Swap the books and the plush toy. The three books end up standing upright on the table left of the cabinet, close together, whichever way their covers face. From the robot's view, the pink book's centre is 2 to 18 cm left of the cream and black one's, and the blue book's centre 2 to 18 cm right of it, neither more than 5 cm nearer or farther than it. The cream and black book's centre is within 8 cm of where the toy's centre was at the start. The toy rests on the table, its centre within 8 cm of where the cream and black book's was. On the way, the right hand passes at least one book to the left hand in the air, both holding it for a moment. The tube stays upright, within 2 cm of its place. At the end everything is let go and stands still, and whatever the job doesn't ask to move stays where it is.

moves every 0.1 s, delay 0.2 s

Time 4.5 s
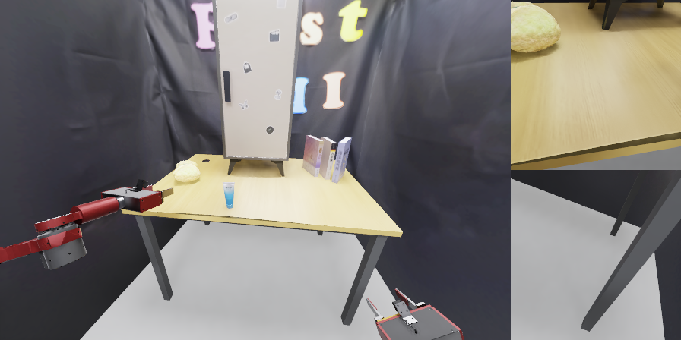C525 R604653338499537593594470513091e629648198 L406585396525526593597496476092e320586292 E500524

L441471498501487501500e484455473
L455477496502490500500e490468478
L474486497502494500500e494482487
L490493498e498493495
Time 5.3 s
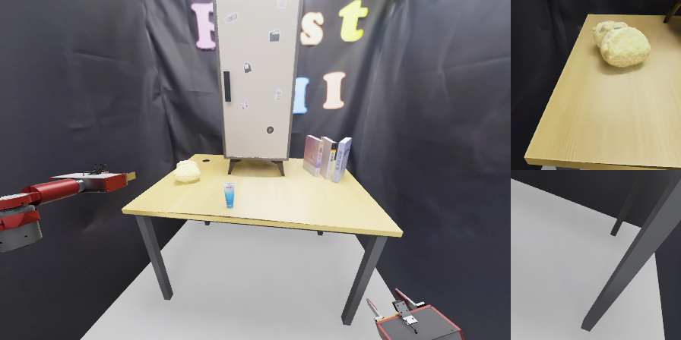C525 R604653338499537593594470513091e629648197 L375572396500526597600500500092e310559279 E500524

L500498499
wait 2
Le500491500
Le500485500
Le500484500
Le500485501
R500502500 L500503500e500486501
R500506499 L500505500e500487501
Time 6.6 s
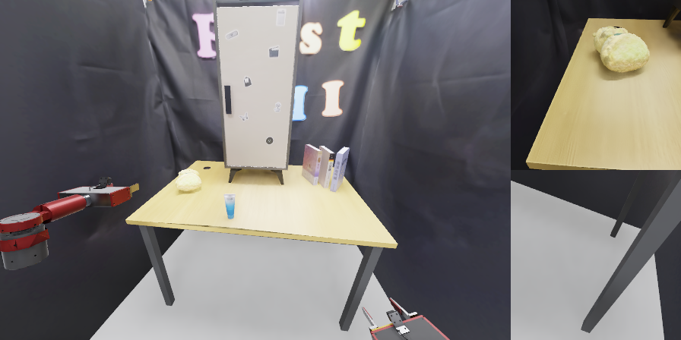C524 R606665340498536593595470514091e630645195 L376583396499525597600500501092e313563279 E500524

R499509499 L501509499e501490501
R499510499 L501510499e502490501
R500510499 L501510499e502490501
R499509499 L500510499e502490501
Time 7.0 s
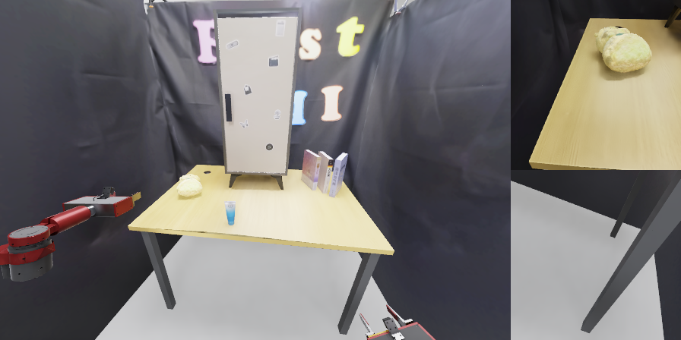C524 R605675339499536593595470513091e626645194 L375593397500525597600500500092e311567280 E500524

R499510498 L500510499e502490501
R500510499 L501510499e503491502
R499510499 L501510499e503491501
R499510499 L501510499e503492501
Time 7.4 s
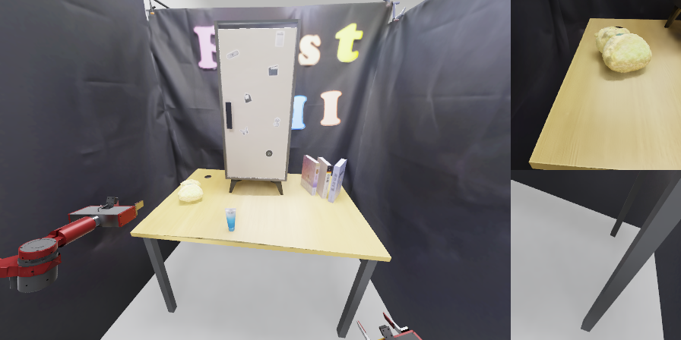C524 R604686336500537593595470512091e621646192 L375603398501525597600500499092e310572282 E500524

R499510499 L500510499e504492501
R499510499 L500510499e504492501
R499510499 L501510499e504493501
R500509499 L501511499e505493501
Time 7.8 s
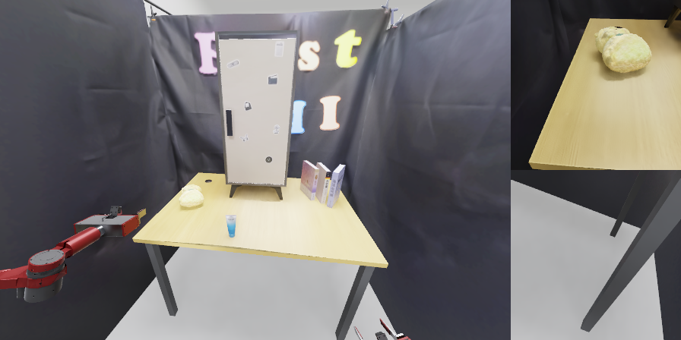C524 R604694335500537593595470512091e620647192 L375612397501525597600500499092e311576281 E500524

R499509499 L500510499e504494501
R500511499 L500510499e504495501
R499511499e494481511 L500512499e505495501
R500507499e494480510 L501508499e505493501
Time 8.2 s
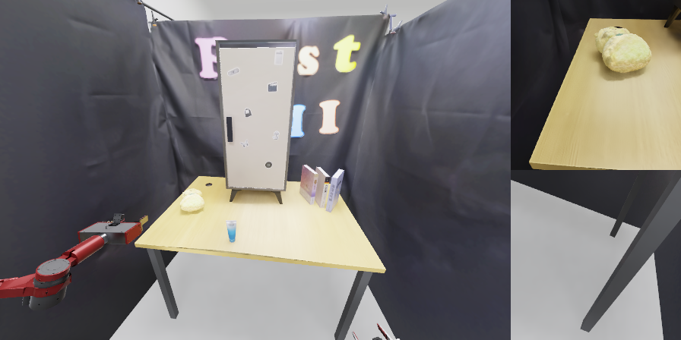C524 R603706337500537593595470512091e618650196 L373623398500525597600500500092e311583282 E500524

R500507499 L501507499e505494501
R499507500 L500508499e504496501
R499510500e496490508 L500510500
R500507499 L501507499
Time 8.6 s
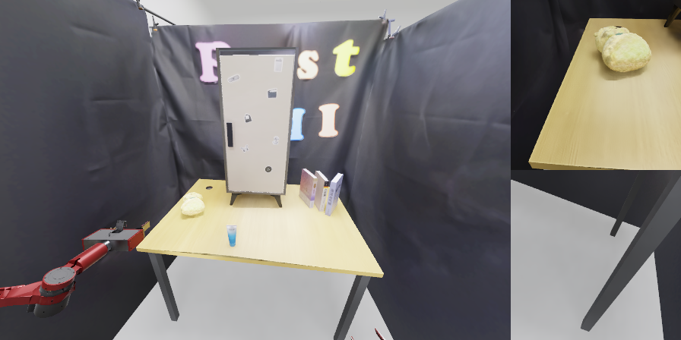C524 R604713337500537593595470512091e618652197 L375631397501525597600500499092e313588282 E500524

R500508499 L500508500
R500506500 L500506500
R500504500 L500504500
R500503500 L500503500
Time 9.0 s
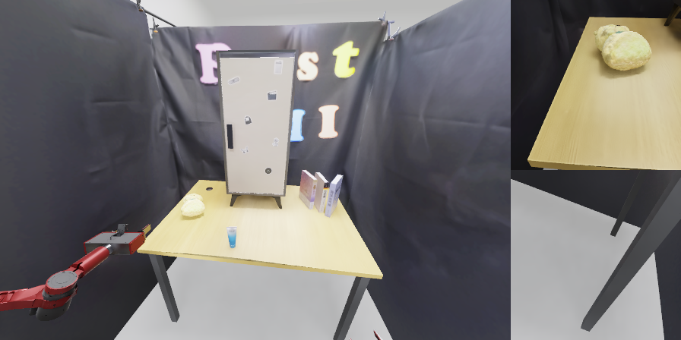C524 R604713336498537593594470514091e620650198 L374631393499525597600500501092e314587277 E500524

hold
hold
hold
hold
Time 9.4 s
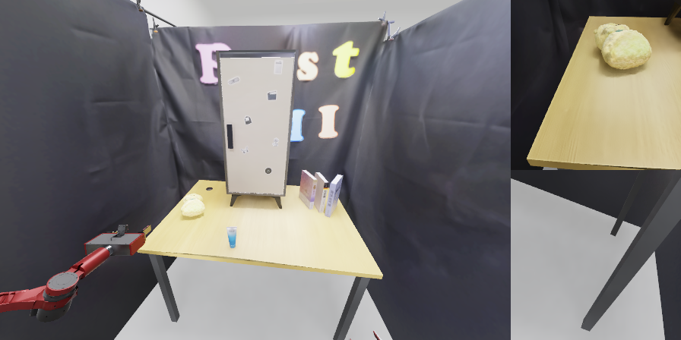C524 R605716337499537593595470513091e618653201 L375634397500525597600500500092e314589281 E500524

R500497505e499501503
R500491518499502500500e495505511
R501483535499503499500e490510522
R500475548499504499500e487513532
R498467554498504500500e483514539
R496459556497503501500e482513545
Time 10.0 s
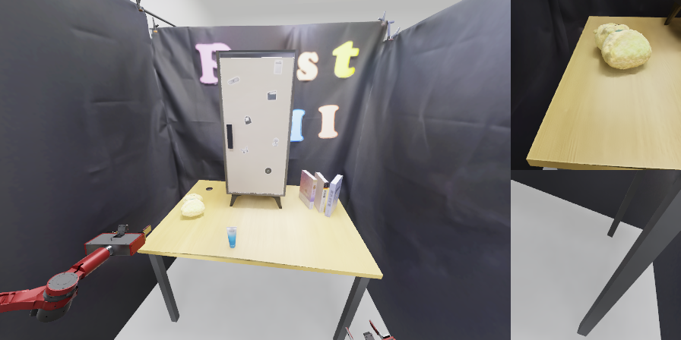C524 R604710350503538592595470510091e615656209 L375634397500525597600500500092e314589281 E500524

R493454555497502502500e482511548
R490453549497501502500e482508548
R489454540497500502500e484505544
R489459531498499502500e486502538
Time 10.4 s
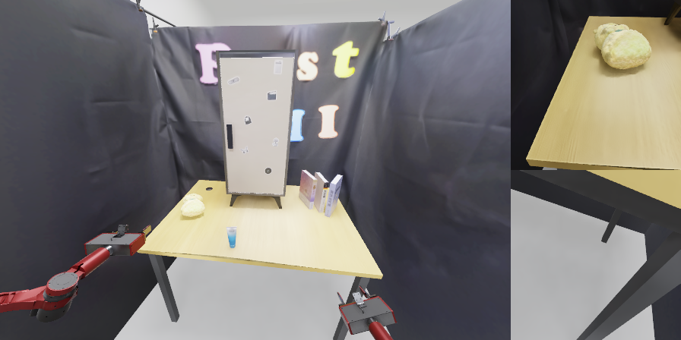C524 R602694370506543590595470508091e608660225 L375634397500525597600500500092e314589281 E500524

R491467523499499502500e489500529
R494480513e493500518
R498493504e498499507
hold
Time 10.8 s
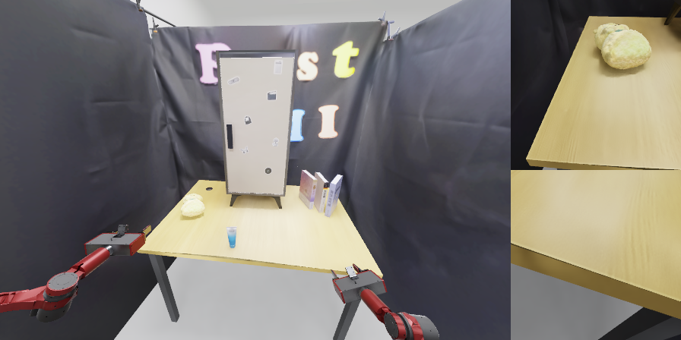C524 R598678383504545589596473510091e603662239 L375634397500525597600500500092e314589281 E500524

hold
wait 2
R501498504499500500500e501499506
R505495513497501500500e499498519
R511489525496502500500e497497535
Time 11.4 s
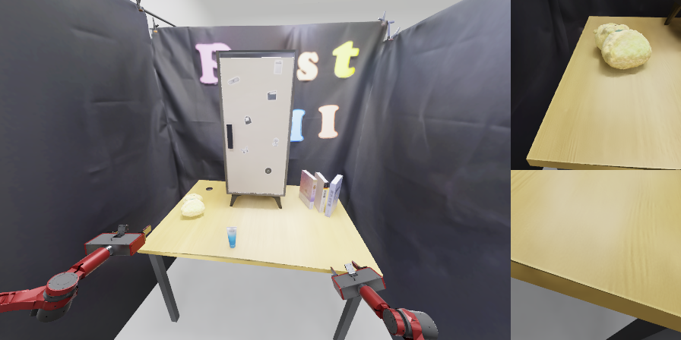C524 R598677383503546589596474510091e602661244 L375634397500525597600500500092e314589281 E500524

R514481535494502501500e496493549
R514473542493502502500e495488562
R512464545492502503500e493481570
R508456544491501504500e493473574
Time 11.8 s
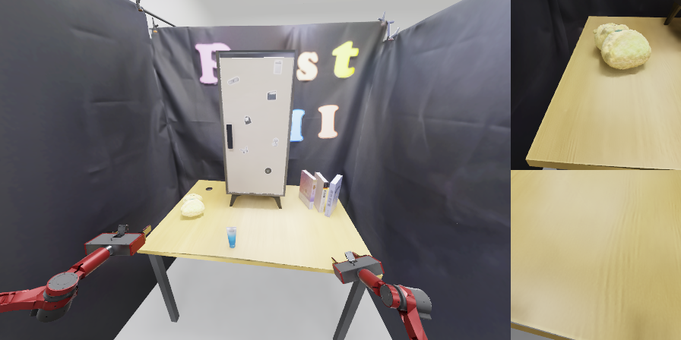C524 R604671397505554584597476509091e601658262 L375634397500525597600500500092e314589281 E500524

R503448540491499506500e493465574
R498443534491497507500e493458571
R492440527491496507500e493454565
R487437521492495507500e493451558
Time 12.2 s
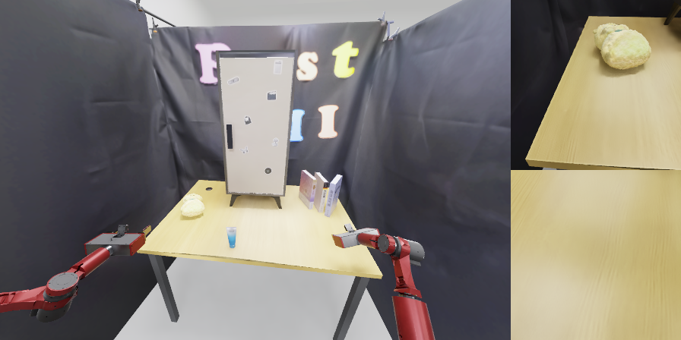C524 R606651414500566575598485513091e598645291 L375634397500525597600500500092e314589281 E500524

R486438514494495506500e494453548
R486447508495495505500e496459537
R488460503497495504500e497468526
R493474501499497503500e498481514
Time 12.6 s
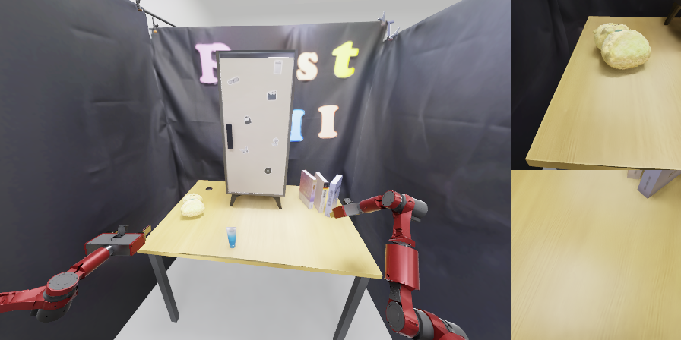C524 R601627420488573567598496521092e596627312 L375634397500525597600500500092e314589281 E500524

R497490500e499492506
R500498501
hold
hold
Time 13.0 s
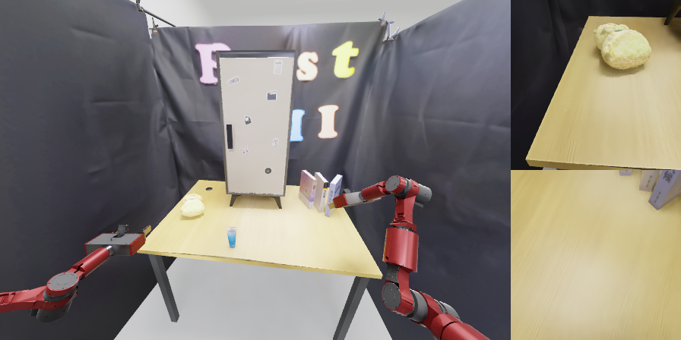C524 R599621420484574565597500524092e595621317 L375634397500525597600500500092e314589281 E500524

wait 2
B505500500
B510500500
B515500500
B518500500
B519500500
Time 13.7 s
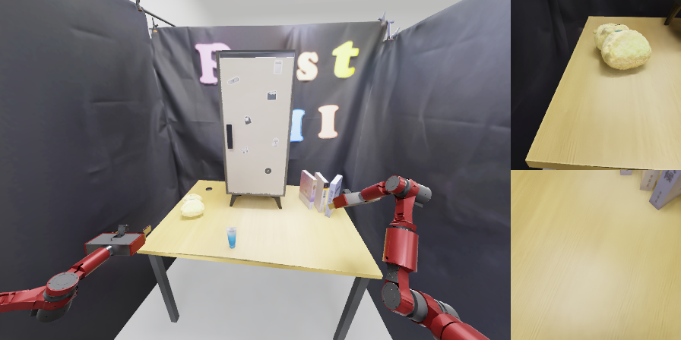C524 R599621420484574565597500524092e595621318 L375634397500525597600500500092e314589282 E500524

B519500500
B519500500
B519500500
B519500500
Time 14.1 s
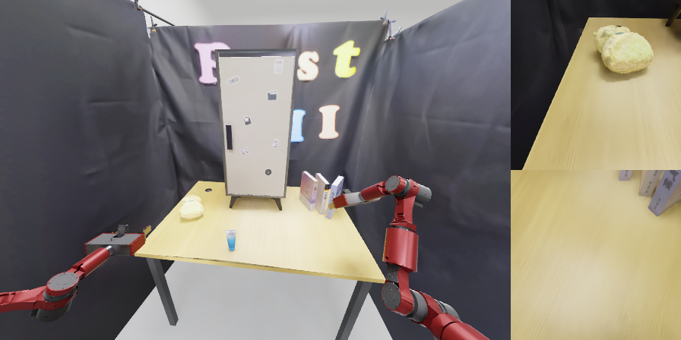C524 R602622423484574565597500525092e600622320 L378634398499525597600500501092e319590282 E500524

B519500500
B519500500
B519500500
B519500500
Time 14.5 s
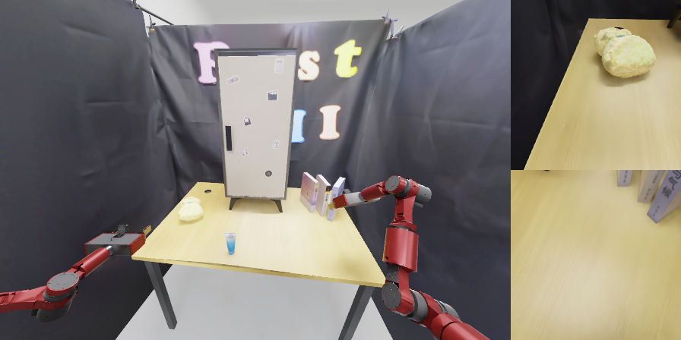C524 R600622422484574565597500524092e597621319 L376634398500525597600500500092e315590282 E500524

B519500500
B519500500
B519500500
B519500500
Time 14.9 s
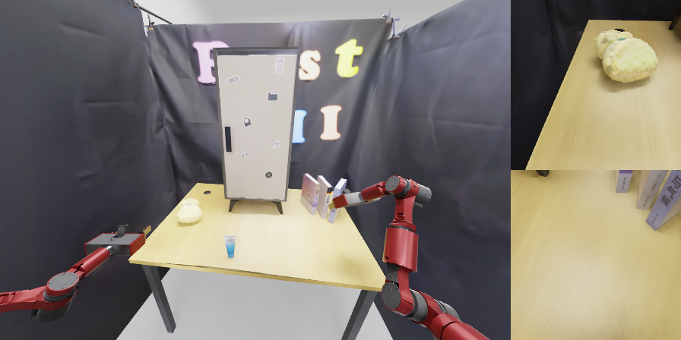C524 R600622419484574565597500525092e597622317 L376635394499525597600500501092e317590277 E500524

B519500500
B519500500
B519500500
B519500500
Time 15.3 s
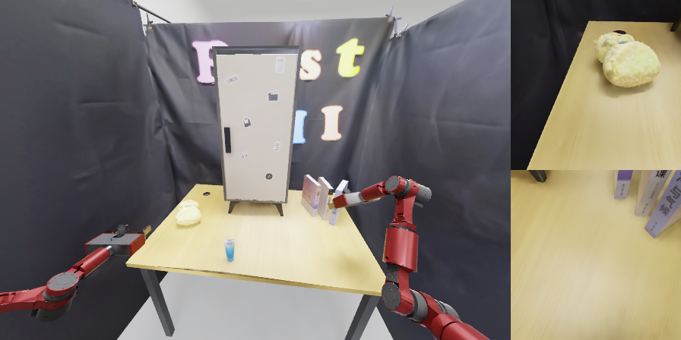C524 R600620418485574566597500523092e595619315 L375632397501525597600500499092e314588281 E500524

B519500500
B519500500
B519500500
B519500500
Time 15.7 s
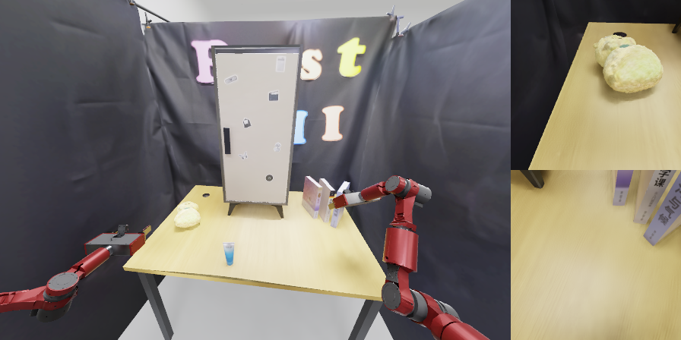C525 R596624419484574565597500524092e593624316 L372637396500525597600500500092e311592280 E500524

B519500500
B519500500
B519500500
B519500500
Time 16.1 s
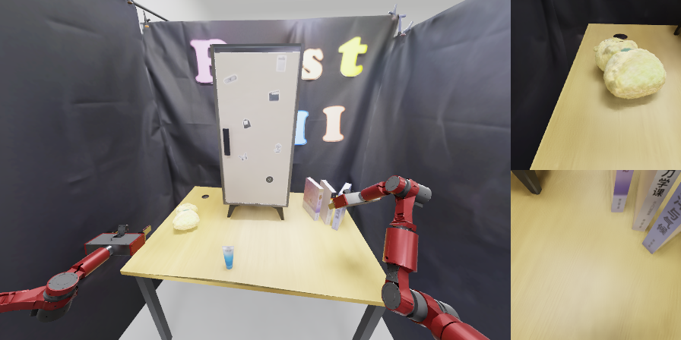C524 R603622424484574565597500524092e600621321 L379634401500525597600500500092e318590285 E500524

B519500500
B519500500
B519500500
B519500500
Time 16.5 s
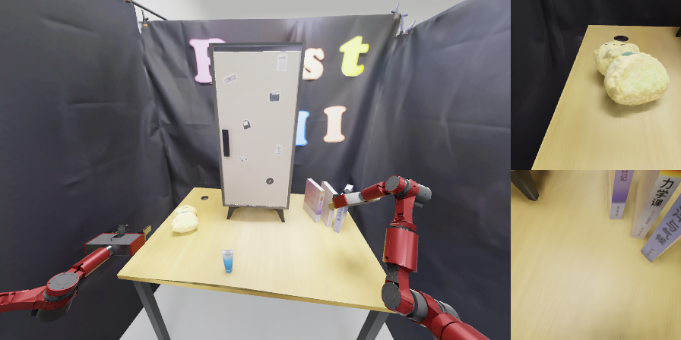C525 R600625420484574565597500525092e597625317 L376638395499525597600500501092e316593279 E500524

B519500500
B519500500
B519500500
B519500500
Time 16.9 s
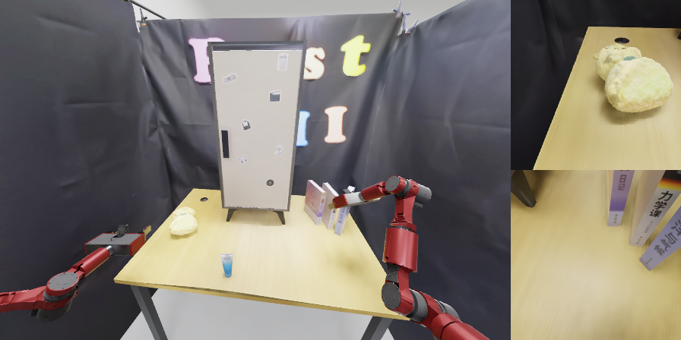C525 R596624419483574565597500525092e594624317 L372637394499525597600500501092e313592277 E500524

B519500500
B519500500
B519500500
B519500500
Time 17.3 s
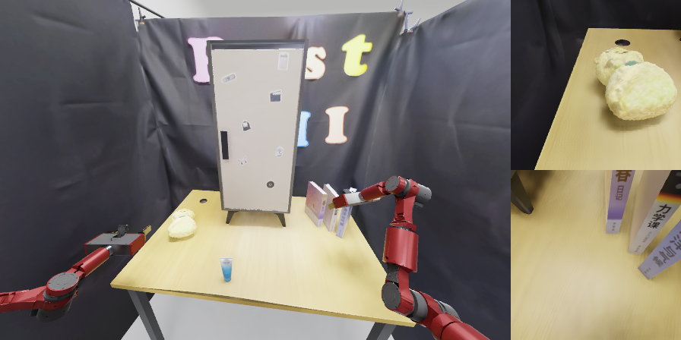C525 R600624421483574565597500526092e599624318 L377637394499525597600500501092e318592277 E500524

B519500500
B519500500
B519500500
B519500500
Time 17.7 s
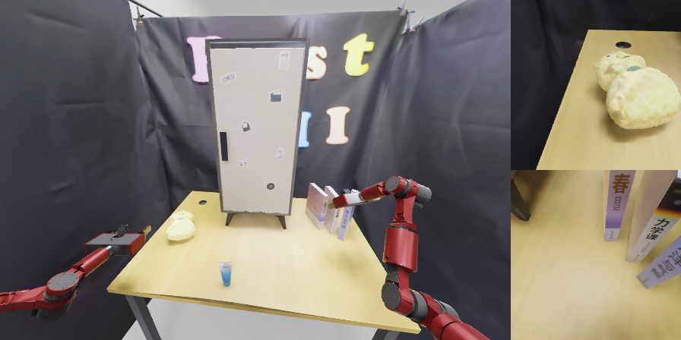C524 R599622419484574565597500524092e595622317 L375635396500525597600500500092e314590280 E500524

B519500500
B519500500
B519500500
B519500500
